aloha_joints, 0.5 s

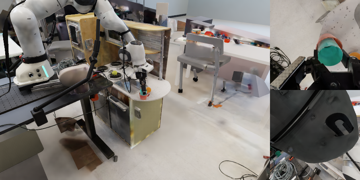R joints -7 64 -29 -98 63 155 -41, 515 -392 62, 11 -8 -99, 58 82 0, 49. Camera -160 -1103 673, 55 65 -52, 76 -64 0
[-0.114, 1.123, -0.502, -1.707, 1.096, 2.704, -0.721, 0.56]

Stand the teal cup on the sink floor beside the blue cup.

[-0.081, 1.040, -0.534, -1.779, 1.068, 2.686, -0.709, 0.10]
